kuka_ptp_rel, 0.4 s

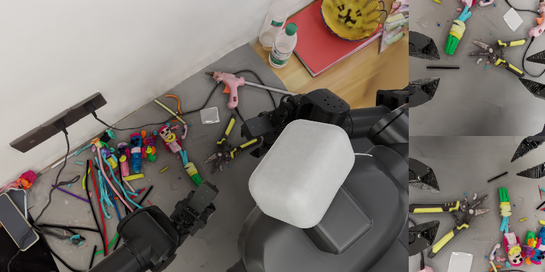R joints 2 -43 42 -147 28 75 60, 236 -90 67, 10 42 -90, 97 -24 -1, 50. L joints 89 112 45 -146 61 38 15, 189 114 66, 10 -46 -88, -98 -22 0, 28. Camera 139 155 1285, 16 -13 -98, -63 -78 0

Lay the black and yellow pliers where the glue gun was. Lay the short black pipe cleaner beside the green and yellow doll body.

END
